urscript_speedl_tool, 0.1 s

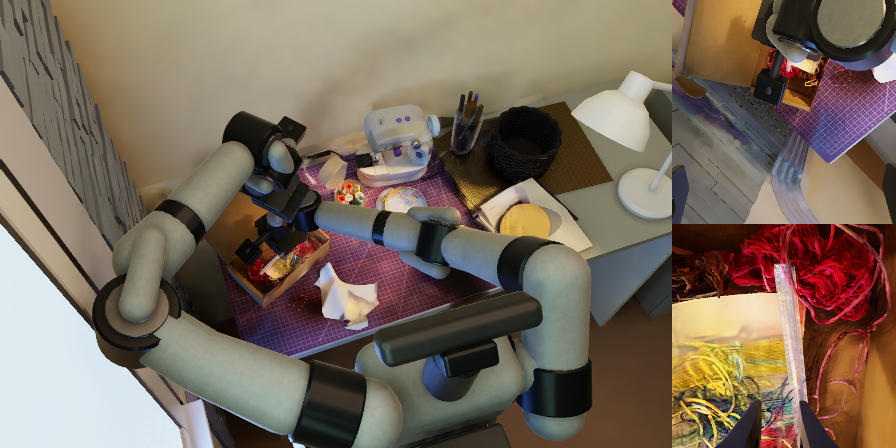R -122 1251 676, -7 99 -8, -70 1 71, 17. L -120 896 590, -6 96 28, 89 18 -43, 89. Camera 1293, 0 86 51, 100 0 0

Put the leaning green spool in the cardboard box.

speedl(in_tool([0.000, 0.000, 0.000, 0.00, 0.00, 0.00]), a=5) # right
rq_move(204) # right
speedl(in_tool([0.000, 0.000, 0.000, 0.00, 0.00, 0.00]), a=5) # left
rq_move(3) # left
